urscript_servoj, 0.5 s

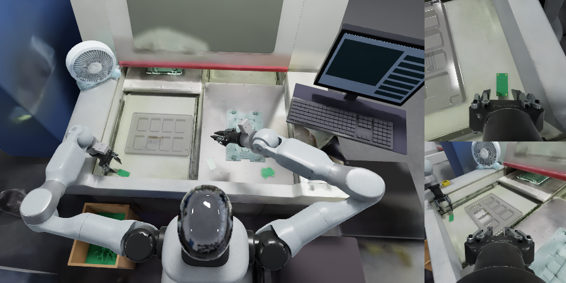R joints -114 -36 85 117 113 -23 0, 492 -9 258, 42 67 -61, 77 -62 -14, 26. L joints 127 12 -83 -79 -19 -21 78, 392 480 53, -7 -26 -96, -95 30 -1, 53. Camera -104 -18 1301, 47 1 -88, 4 -100 1
servoj([-1.9869, -0.6243, 1.4827, 2.0392, 1.9774, -0.4092, 0.0004]) # right
rq_move(190) # right
servoj([2.2231, 0.2153, -1.4567, -1.3810, -0.3273, -0.3696, 1.3593]) # left
rq_move(121) # left

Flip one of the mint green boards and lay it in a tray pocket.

servoj([-1.9350, -0.6077, 1.4433, 2.0316, 2.0037, -0.4072, -0.0493]) # right
servoj([2.1589, 0.2303, -1.3447, -1.3758, -0.3474, -0.3926, 1.3274]) # left
rq_move(117) # left
